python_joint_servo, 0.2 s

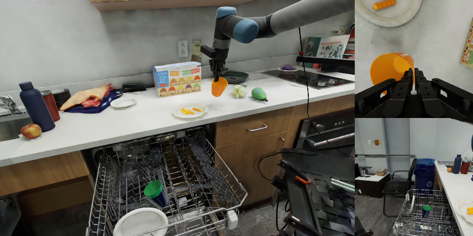R joints -222 -60 74 -119 -92 -91, 637 -415 137, 16 -20 -97, 73 -64 25, 4. Camera 444 457 366, 39 -80 -45, -91 -41 -7
arm.servo_j([-3.883, -1.048, 1.294, -2.069, -1.611, -1.588])
arm.gripper.move(0.004)

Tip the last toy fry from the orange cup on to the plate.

arm.servo_j([-3.916, -0.978, 1.179, -1.828, -1.598, -1.622])
arm.gripper.move(0.000)
